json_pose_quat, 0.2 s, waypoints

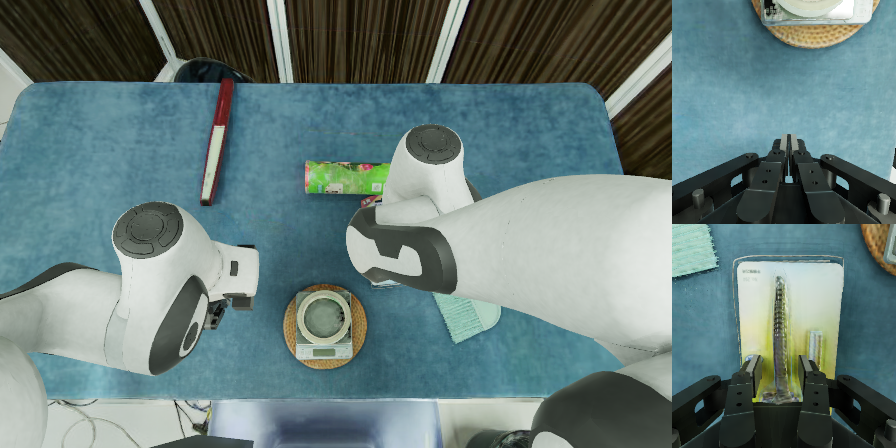R 492 -92 53, 1 0 -100, -20 98 0, 33. L 321 207 99, -1 1 -100, -99 -11 1, 1. Camera 183 3 829, 38 3 -92, 10 -99 1
{"right": {"position": [0.492, -0.092, 0.053], "rotation": [0.005, -0.101, 0.995, 0.002], "gripper": 0.033}, "left": {"position": [0.321, 0.207, 0.099], "rotation": [0.000, -0.744, 0.669, 0.005], "gripper": 0.001}}

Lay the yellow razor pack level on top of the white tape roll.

{"right": {"position": [0.487, -0.092, 0.072], "rotation": [-0.002, -0.101, 0.995, 0.003], "gripper": 0.000}, "left": {"position": [0.321, 0.207, 0.098], "gripper": 0.000}}
